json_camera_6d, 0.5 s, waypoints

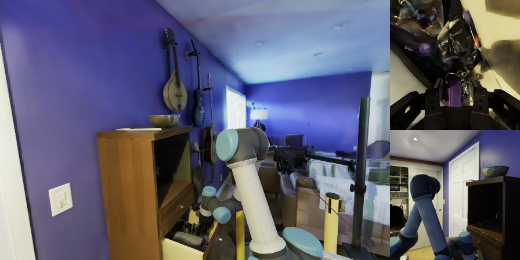R 45 615 932, -12 96 24, 80 -5 60, 41. Camera 677, -5 -99 -10
{"arm": {"position": [0.045, 0.615, 0.932], "rotation": [-0.588, -0.260, 0.766, 0.800, -0.047, 0.598], "gripper": 0.041}}

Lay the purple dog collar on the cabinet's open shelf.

{"arm": {"position": [0.045, 0.619, 0.934], "rotation": [-0.584, -0.261, 0.768, 0.802, -0.044, 0.595], "gripper": 0.041}}
